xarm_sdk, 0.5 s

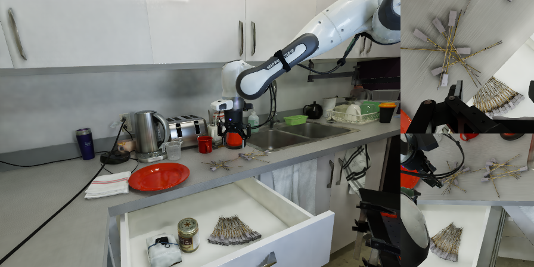R 664 -43 118, 4 -7 -100, -100 -5 -4, 81. Camera 368 707 383, 51 -83 -24, -86 -51 -7
arm.set_servo_cartesian([663.7, -43.4, 117.7, -177.7, -4.4, -87.2])
arm.set_gripper_position(773)

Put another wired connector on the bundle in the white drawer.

arm.set_servo_cartesian([738.0, -107.2, 114.4, -180.3, 0.0, -100.0])
arm.set_gripper_position(850)
